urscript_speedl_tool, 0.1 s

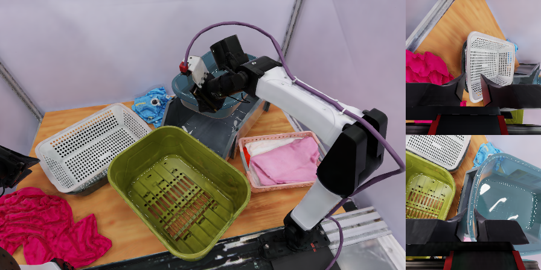R -4 465 513, -64 66 40, 37 -20 91, 18. L -519 557 354, -17 60 78, 60 -57 56, 40. Camera 717, 0 76 65, 100 0 0

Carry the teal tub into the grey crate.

speedl(in_tool([0.000, 0.000, 0.000, -0.03, 0.04, 0.03]), a=5) # right
rq_move(255) # right
speedl(in_tool([-0.007, -0.008, 0.002, 0.04, -0.04, -0.03]), a=5) # left
rq_move(141) # left
